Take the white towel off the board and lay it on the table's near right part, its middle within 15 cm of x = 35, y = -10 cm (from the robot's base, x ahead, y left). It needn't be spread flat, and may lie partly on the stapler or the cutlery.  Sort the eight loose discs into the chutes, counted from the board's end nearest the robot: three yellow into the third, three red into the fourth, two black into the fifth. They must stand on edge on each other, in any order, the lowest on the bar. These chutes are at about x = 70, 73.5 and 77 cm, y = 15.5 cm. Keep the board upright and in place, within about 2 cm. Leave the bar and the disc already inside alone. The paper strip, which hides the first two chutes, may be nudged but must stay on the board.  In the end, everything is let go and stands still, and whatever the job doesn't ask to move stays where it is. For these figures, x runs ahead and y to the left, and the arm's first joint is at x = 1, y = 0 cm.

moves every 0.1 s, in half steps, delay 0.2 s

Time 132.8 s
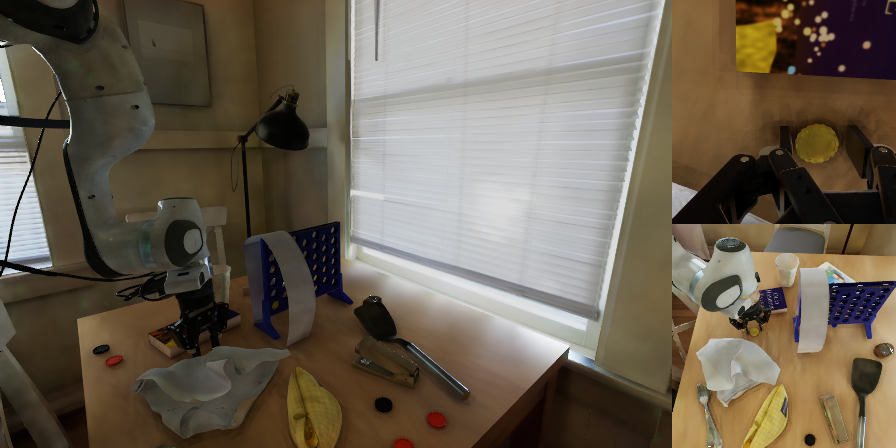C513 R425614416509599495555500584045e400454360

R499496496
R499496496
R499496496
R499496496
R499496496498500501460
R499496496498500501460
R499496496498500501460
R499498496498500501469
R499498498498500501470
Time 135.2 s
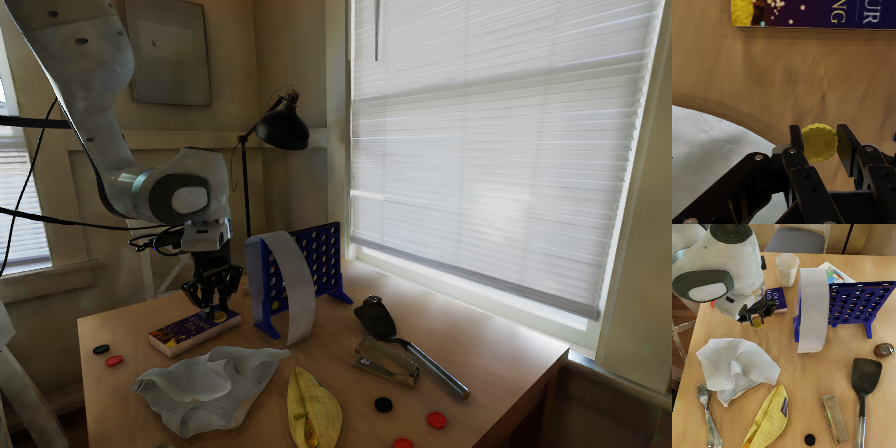C513 R436587413493599509559497581030e400440337

R604416478547504546490
R611412497549504547490
R611412516551506546490
R606420540552506548490
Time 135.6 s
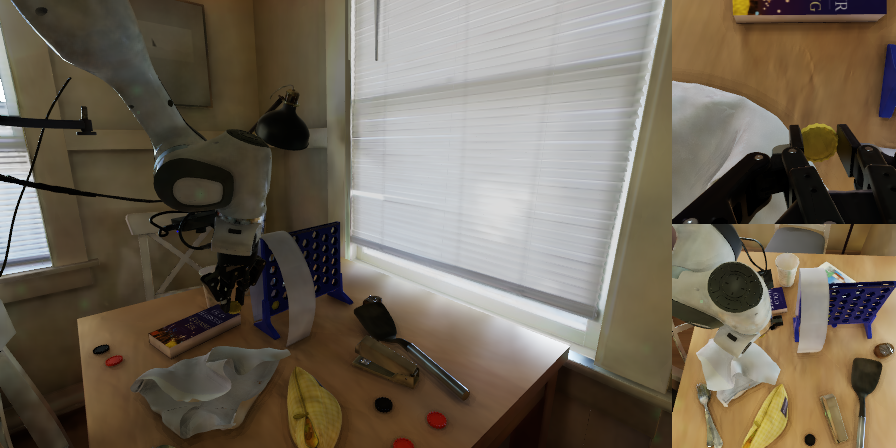C513 R448577407471592528563496578030e404438328

R603430556552506548490
R605442575551506551490
R607452587551508552490
R608458603549508553490
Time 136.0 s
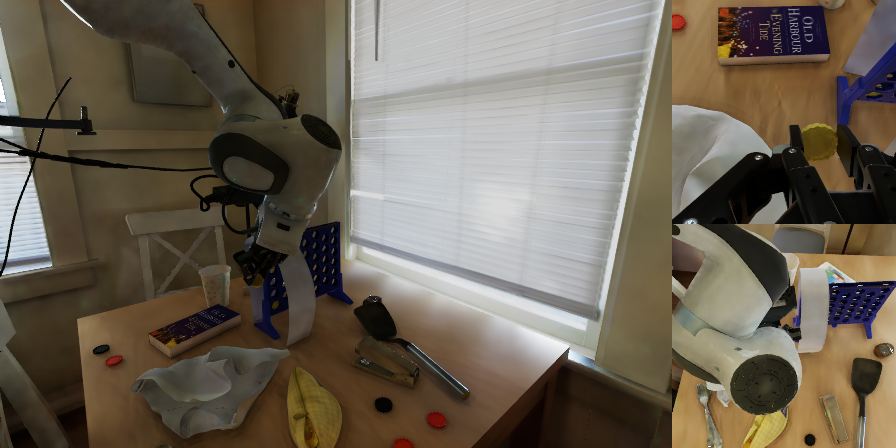C513 R459562411452574548566494575030e413442323

R609462613550508555490
R608464622550508555490
R608466626548508556490
R602472616541508552490
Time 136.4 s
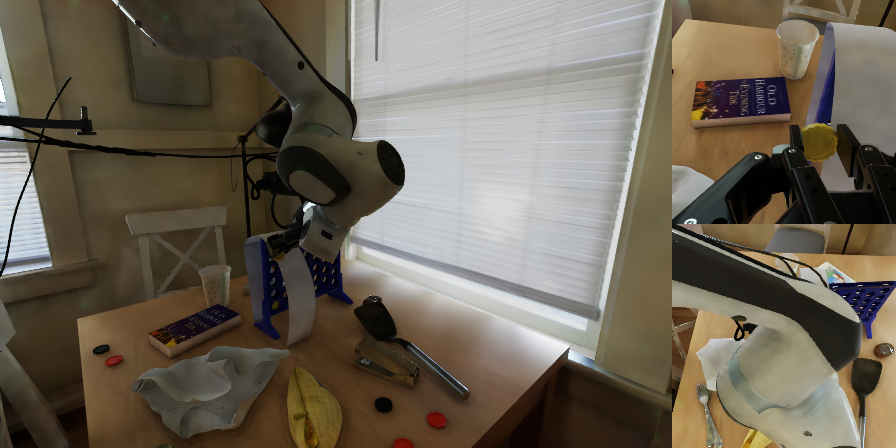C513 R468552424437547562568496573030e429454324

R598478604537508547490
R587488578527508537490
R575496559520508529490
R561506537513508519490
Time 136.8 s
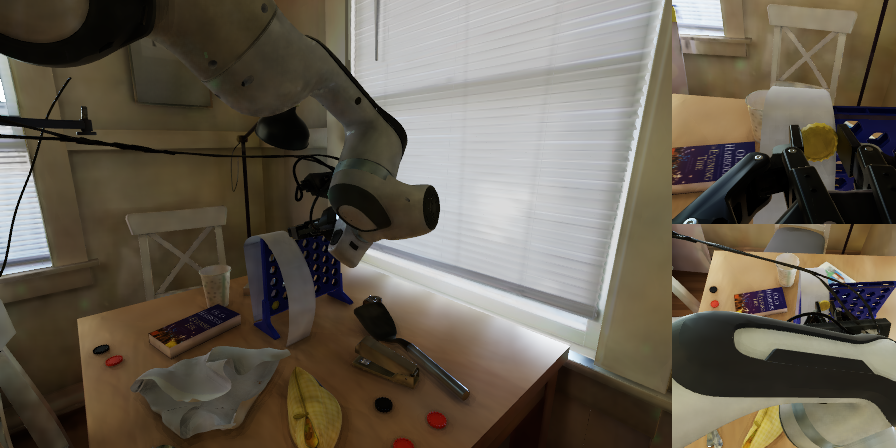C513 R477546439430520568569498572030e442470326

R548510524506508513490
R541514516503508509490
R535514511502508506490
R534516508500508506490
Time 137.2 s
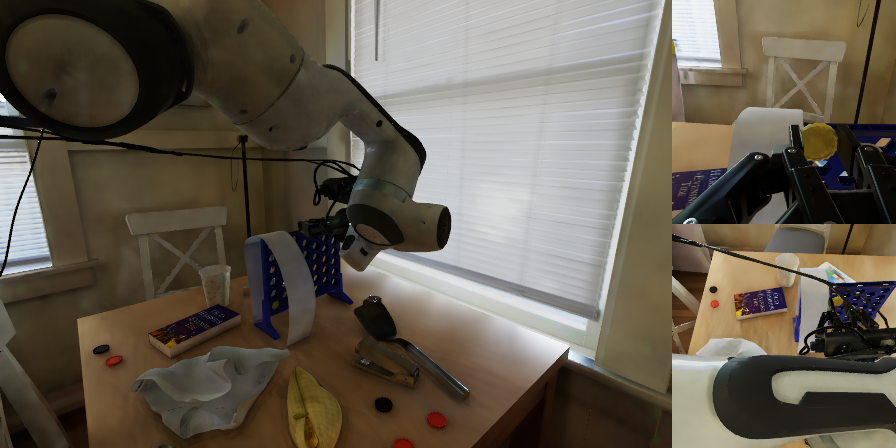C513 R480545442429512569569499572030e447479327

R532518506500508506490
R527518506499506504490
R520518504
R513512502
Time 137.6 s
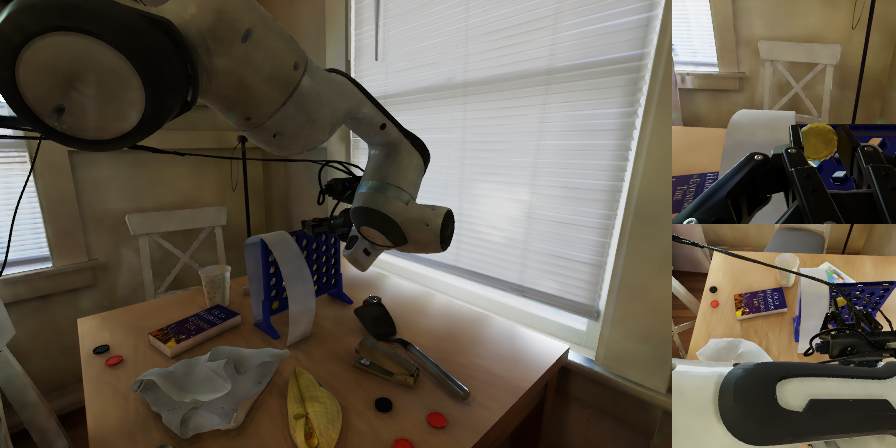C513 R483545443430511570571500571030e448482328

R506504500
hold
R496496499
R496496499
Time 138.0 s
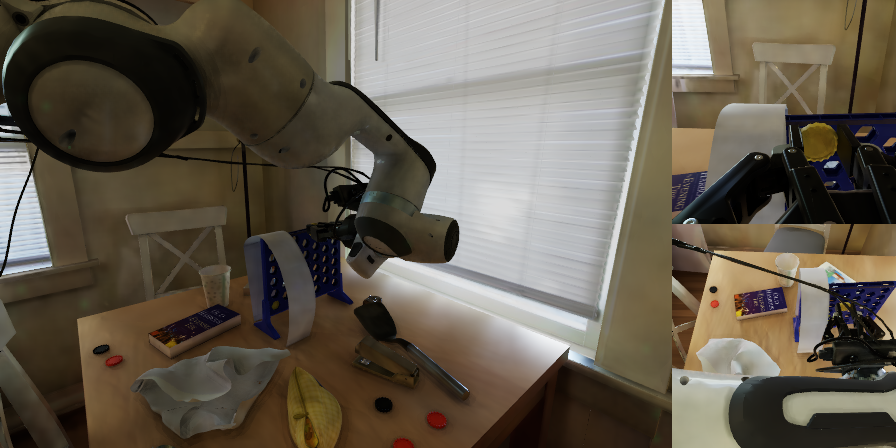C513 R485547444431510571572500570030e449484328

R495498497
R496498495
R496498495
R496498495
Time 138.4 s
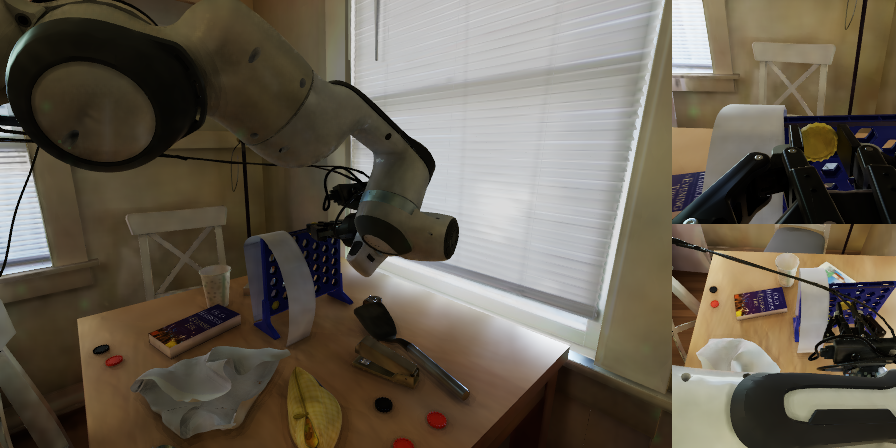C513 R485547444431510571572500570030e449484328

R496498495
R494498496
R494500496
R493502498
R495502497
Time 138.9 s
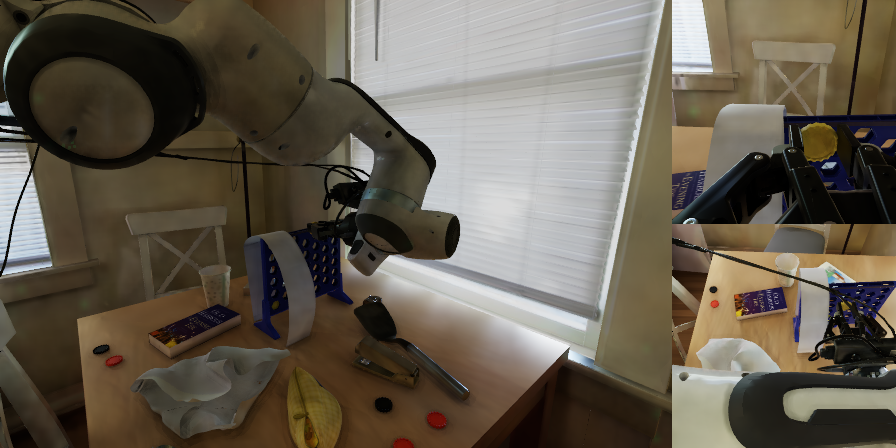C513 R485546444431511571572500570030e448484328

R495502497
hold
hold
hold
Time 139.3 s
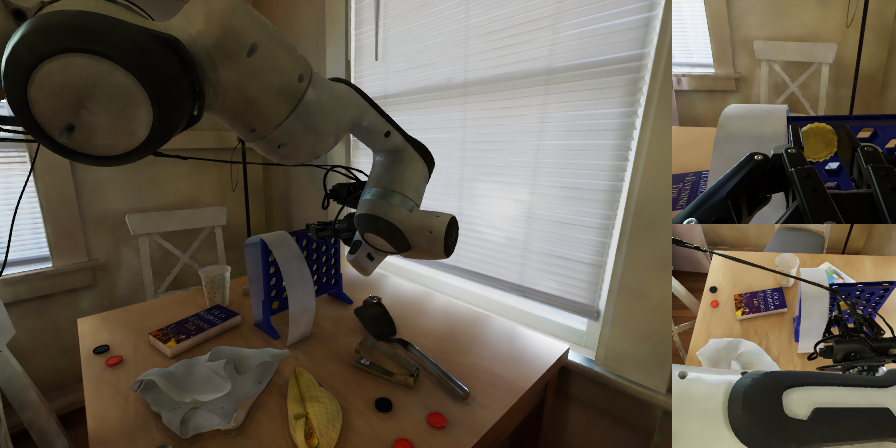C513 R484547443430511571571501570030e448483328

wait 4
R493500511
R482498523
R459496547
R439496571
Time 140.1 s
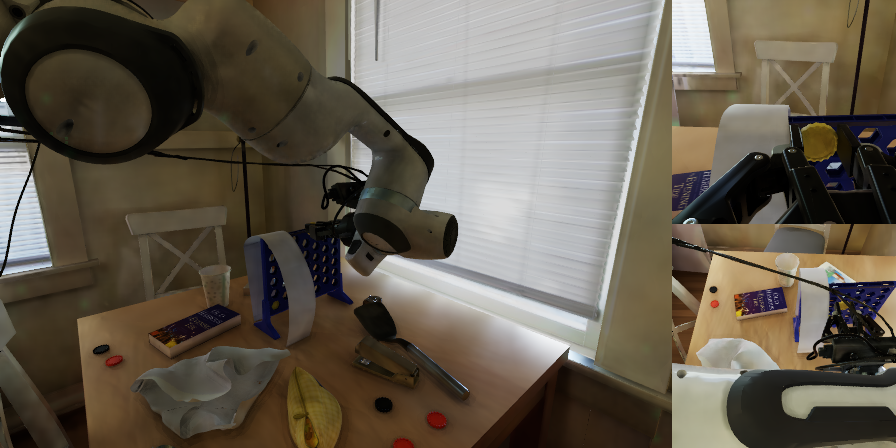C513 R483546444430511571571501570030e448483329

R432498582
R434498579
R451500561
R468500542501504496490
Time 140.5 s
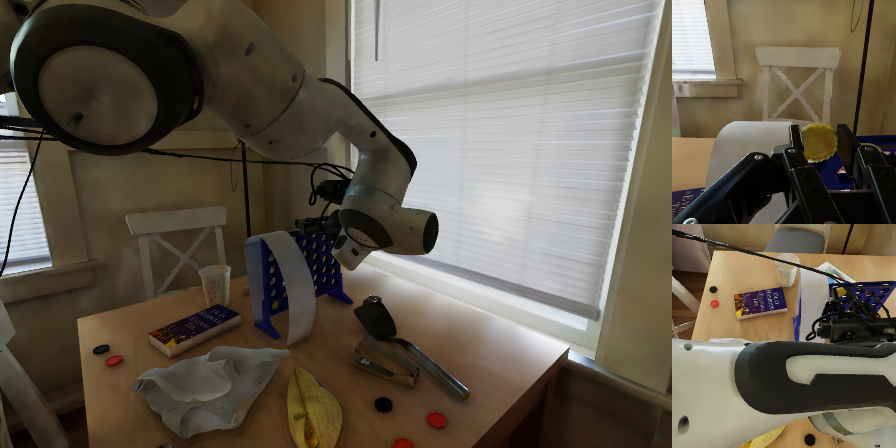C513 R474545453429509570571502571030e446481332

R487506523503504495490
R498510513503504495490
R503516509503504495490
R505520509503504497490
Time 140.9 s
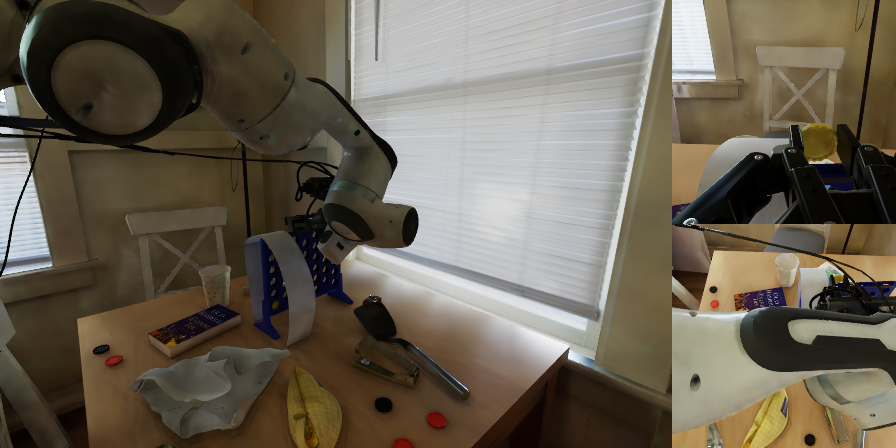C513 R470545457429510570570502571030e445479334

R505522509
R505524509
R508522510
R508518512
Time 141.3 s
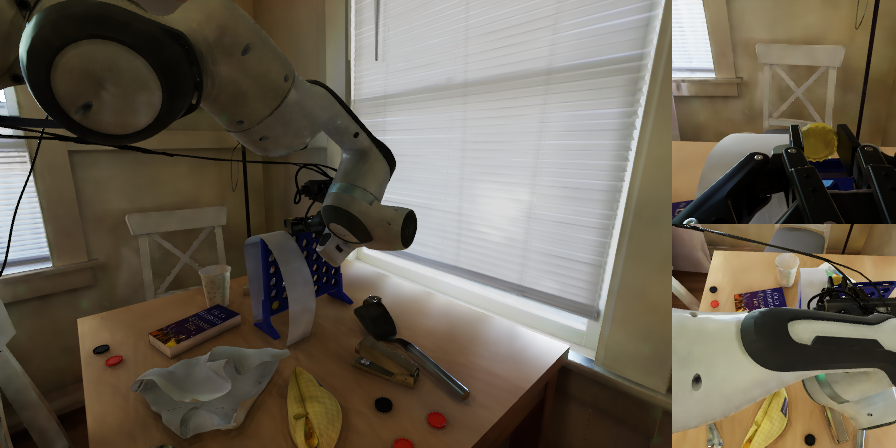C513 R469547457429511570571502571030e445479334

R509514514
R509512514
R509510514
R507508515
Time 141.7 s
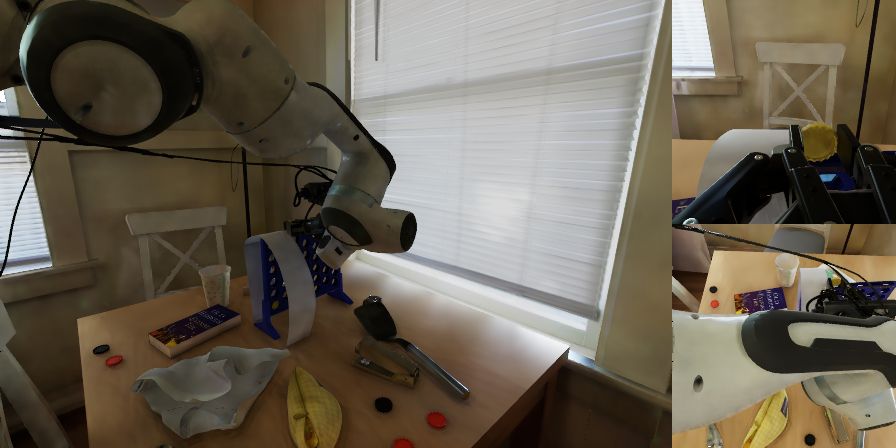C513 R469548457430511570571502570030e445480334

R506506513
R506500511
R505496509
R504496505
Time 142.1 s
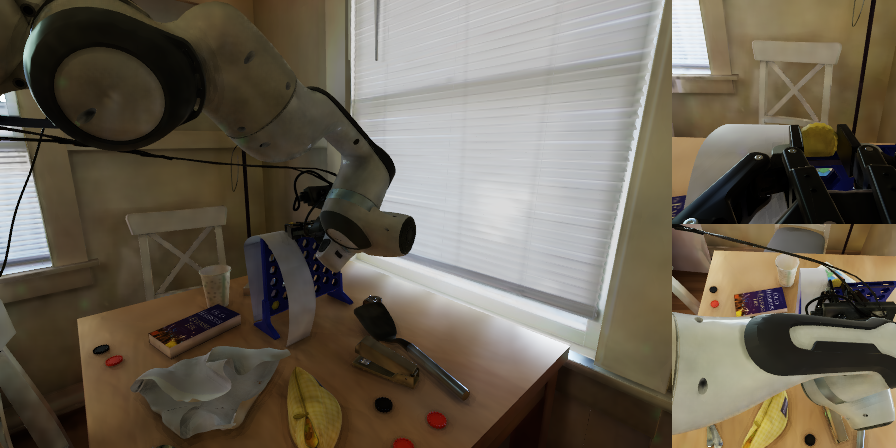C513 R470550458431511571572501570030e445481334

R503498503
hold
hold
hold
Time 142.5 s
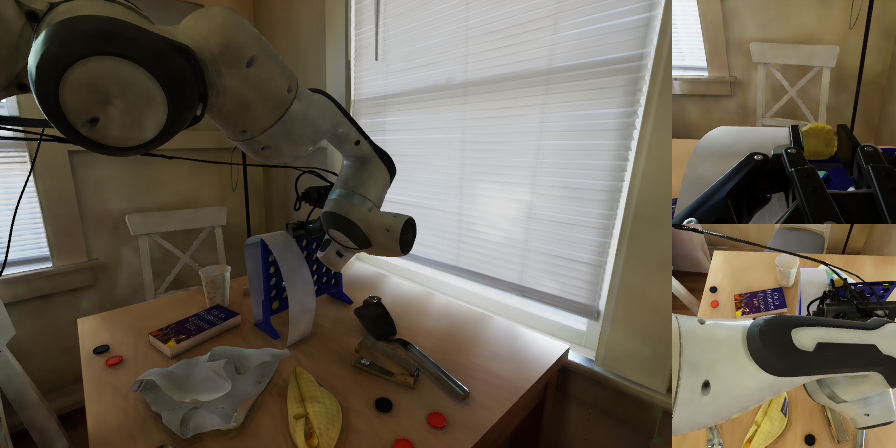C513 R470549458431510572572500569030e445481334

hold
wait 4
R499500498498500501515
R499500498498500501515
R499500498498500501515
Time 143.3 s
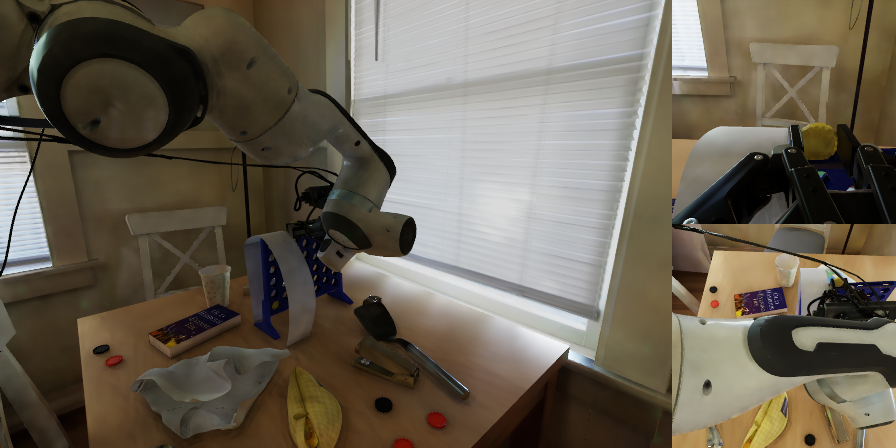C513 R470549459431510572572500569030e446482334

R499500498498500501507
hold
hold
hold
